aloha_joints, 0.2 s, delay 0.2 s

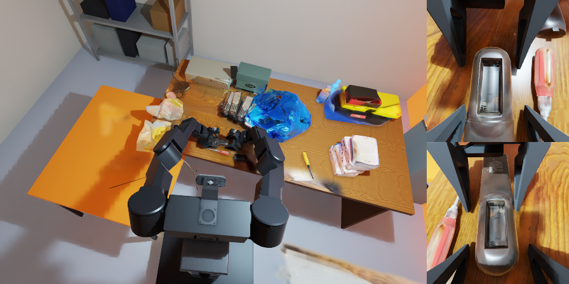R joints -59 10 66 -18 2 65 -31, 550 -71 13, 4 81 -58, 100 -6 -1, 66. L joints 59 -2 -54 19 -4 -68 9, 546 -3 14, -2 -70 -72, -100 2 1, 63. Camera -194 -16 1285, 50 2 -86, 8 -100 2
[1.034, -0.036, -0.942, 0.338, -0.076, -1.182, 0.157, 0.63, -1.030, 0.168, 1.148, -0.316, 0.034, 1.134, -0.548, 0.66]

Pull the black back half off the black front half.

[1.045, -0.025, -0.945, 0.343, -0.081, -1.181, 0.175, 0.63, -1.033, 0.154, 1.150, -0.315, 0.035, 1.134, -0.547, 0.67]
